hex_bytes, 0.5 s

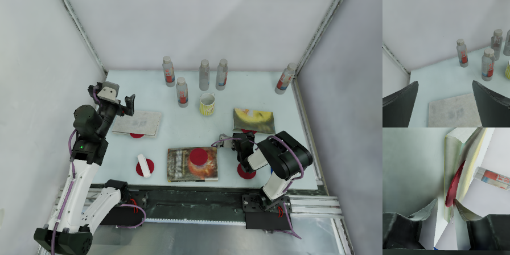R 260 930 488, 14 51 85, 4 -86 51, 26. L -275 588 492, 23 -4 97, 95 23 -22, 87. Camera 950, -3 86 50, 100 3 0

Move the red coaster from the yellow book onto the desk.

8088048058077FA802B61800800800800800800000
